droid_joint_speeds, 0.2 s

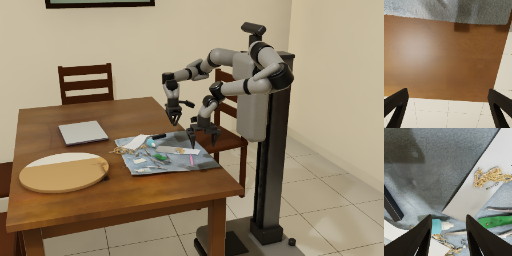R joints -10 67 -14 -134 -27 -52 -94, 330 -184 129, -1 0 -100, 4 100 0, 38. L joints -55 73 -74 -141 -6 58 -57, 313 181 144, 2 0 -100, -100 -1 -2, 89. Camera 916 1697 819, -32 -88 -34, -94 34 0

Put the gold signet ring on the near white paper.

[-0.65, -1.03, -0.60, 1.10, -0.56, -0.17, -0.13, 0.71, 0.00, 0.00, 0.00, 0.00, 0.00, 0.00, 0.00, 0.01]
